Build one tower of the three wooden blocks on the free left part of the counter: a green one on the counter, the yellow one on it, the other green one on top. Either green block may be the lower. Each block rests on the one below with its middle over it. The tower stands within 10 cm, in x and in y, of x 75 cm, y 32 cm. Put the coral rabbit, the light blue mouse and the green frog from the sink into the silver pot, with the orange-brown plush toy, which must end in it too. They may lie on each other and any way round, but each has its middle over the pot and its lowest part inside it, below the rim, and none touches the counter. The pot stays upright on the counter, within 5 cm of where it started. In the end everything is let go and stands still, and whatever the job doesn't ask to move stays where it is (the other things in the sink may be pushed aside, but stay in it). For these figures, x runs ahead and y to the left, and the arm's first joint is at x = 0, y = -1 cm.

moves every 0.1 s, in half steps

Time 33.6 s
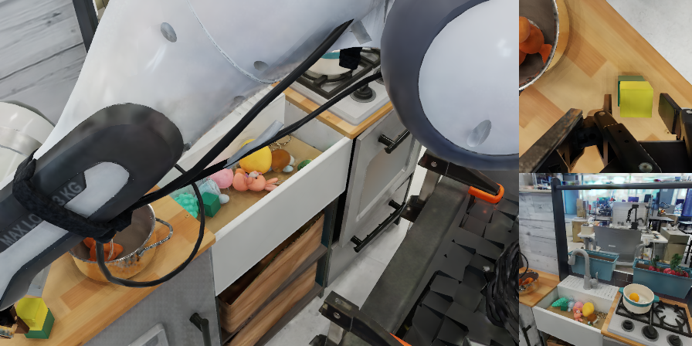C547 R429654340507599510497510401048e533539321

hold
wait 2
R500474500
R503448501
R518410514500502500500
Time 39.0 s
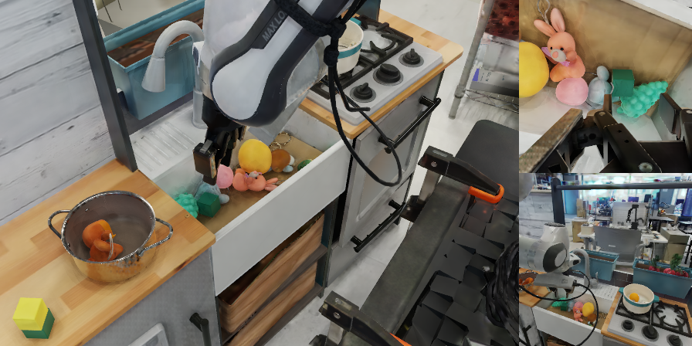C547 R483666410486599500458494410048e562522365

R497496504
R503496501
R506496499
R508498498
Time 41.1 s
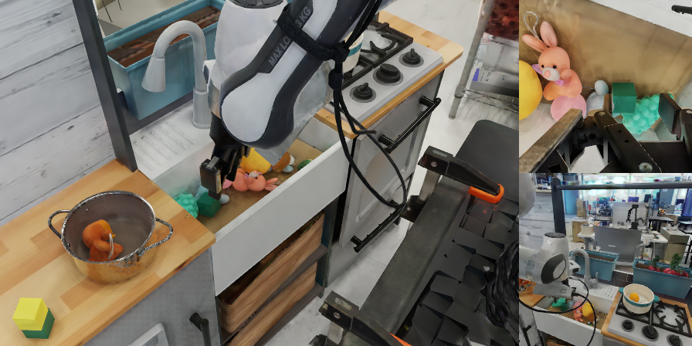C547 R485674408484599500455492411048e562527365

R474560515503504512500
R470554516503504510500
R468550516503502510500
R468548511503502510500
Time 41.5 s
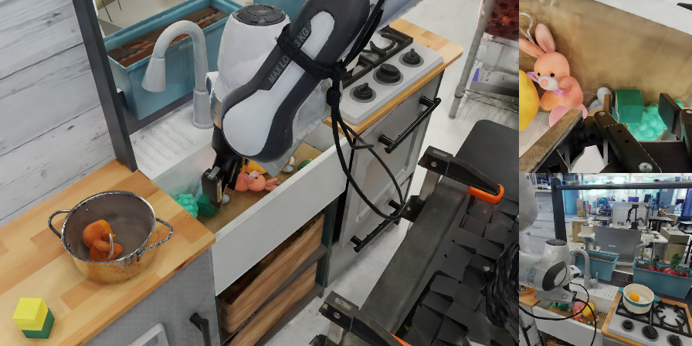C547 R485679409483599500455492411048e562533365

R469544510502502508500
R470540508502504508500
R471538509502504508500
R473534508502502508500
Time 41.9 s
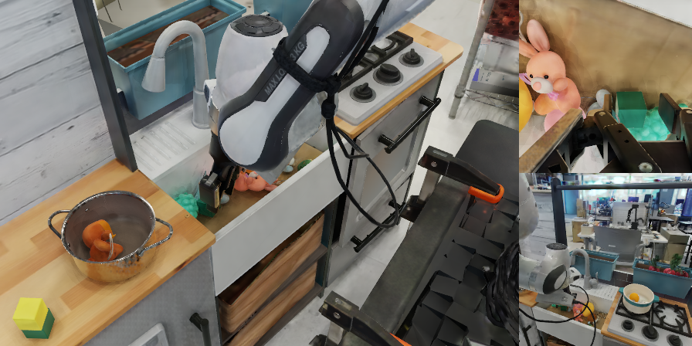C547 R484683409482598500455492411048e561537365

R478532506502502508500
R482532504501502506500
R482526504501504506500
R482522504501504506500
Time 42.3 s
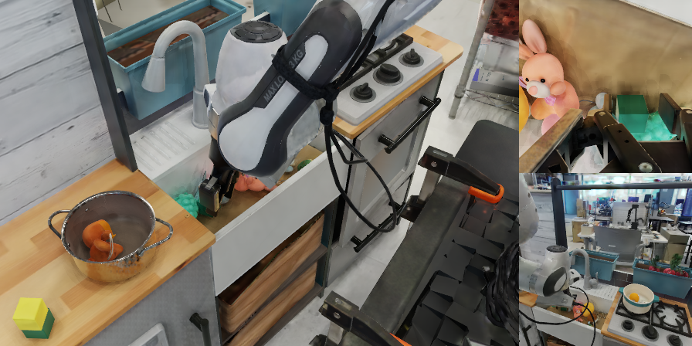C547 R484685409482598500455492411048e561539364

R481520507501502506500
R481518507501502506500
R483518506501502506500
R485518505501504506500
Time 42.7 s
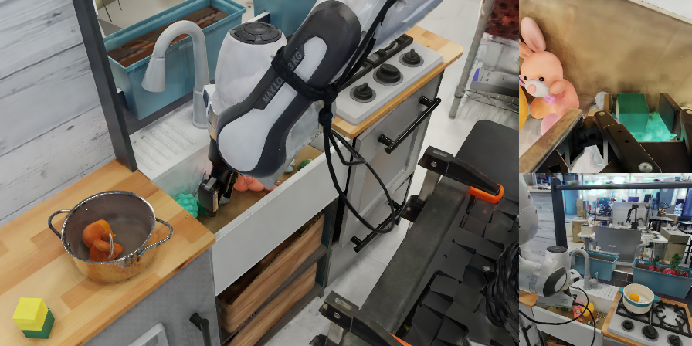C547 R483685409482598501455492411048e561540364

R487516504501502506500
R489512505
R490504507
R494500505
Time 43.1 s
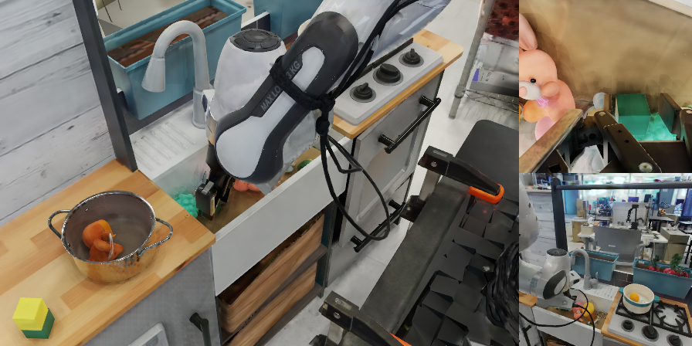C547 R481688409480598501454492411048e561543364

R497496504
R501496502
R502496499
R504498498
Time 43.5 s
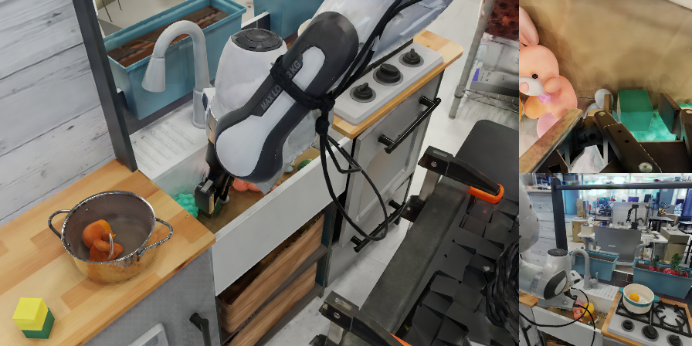C547 R481687410479598501454491412048e561544364

R503498496
R503498496
R503498496
R503498496
R503498496
R503498496
R503498496
R503498496
R504496498
R502496499
R502496499
R503496501
R503496501499500498460
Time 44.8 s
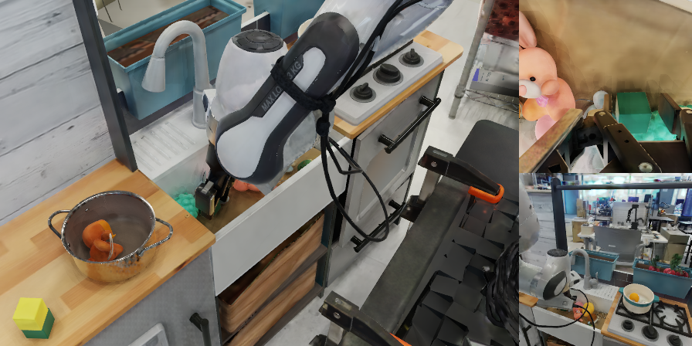C547 R481687409479598501454491411046e561544364

R503496501499500498460
R503498501499500498460
R503498501499500498467
R504500498499500498472
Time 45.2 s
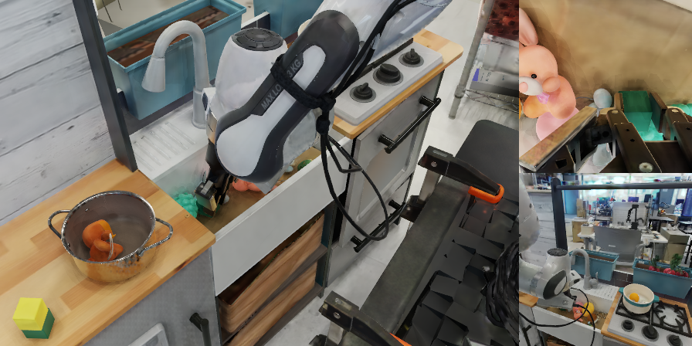C547 R481687409479598501454491411028e561543364

R502500499499500498472
R502500499499500498472
hold
hold
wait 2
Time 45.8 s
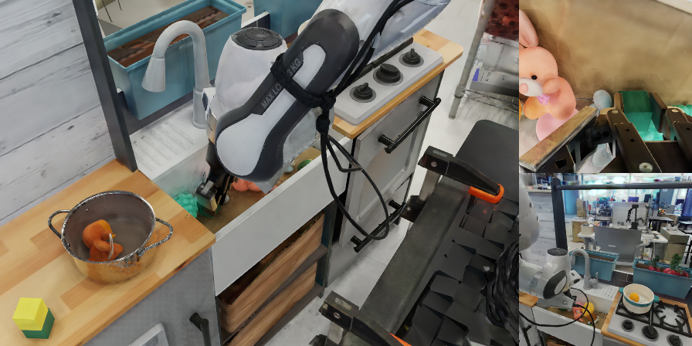C547 R481687409479598501454491411028e561543364

hold
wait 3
R507478497
R514454493
R523416491
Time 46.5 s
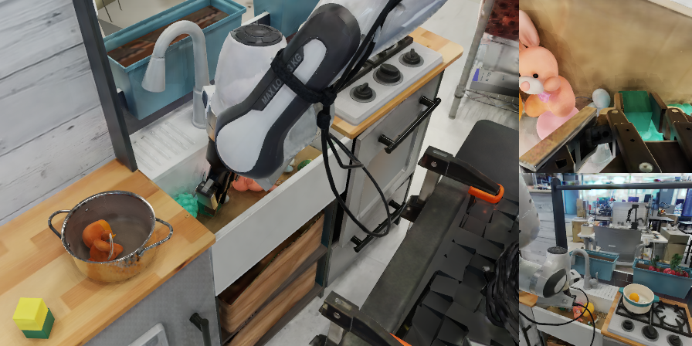C547 R482684409480598500455491411028e562539365

R527382492
R531354490
R532338484
R519336466501502502490
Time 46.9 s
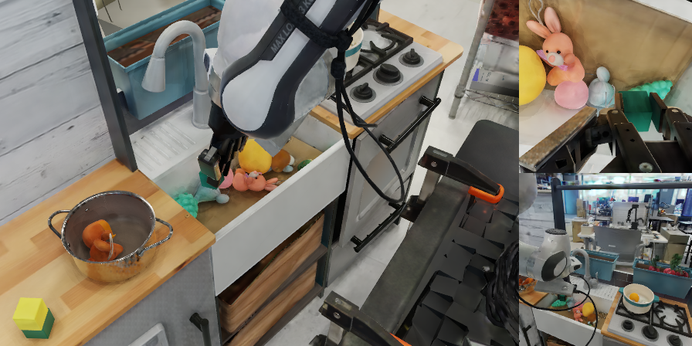C547 R484666410480598501455492411028e564522366

R506338448502500504490
R477358420503492505490
R455376402503486507490
R443408399505486506490
